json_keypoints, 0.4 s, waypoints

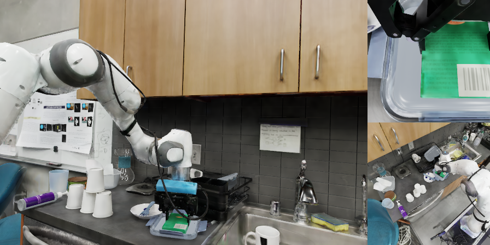R 601 -173 15, 0 1 -100, 22 -97 -1, 76. Camera -173 -529 381, 91 41 1, 41 -91 3
{"arm": {"points": [601.0, -174.1, 134.9, 590.5, -126.5, 15.2, 611.9, -220.3, 14.6]}}

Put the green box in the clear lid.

{"arm": {"points": [599.3, -173.3, 136.6, 587.3, -119.7, 16.8, 610.9, -225.7, 16.3]}}
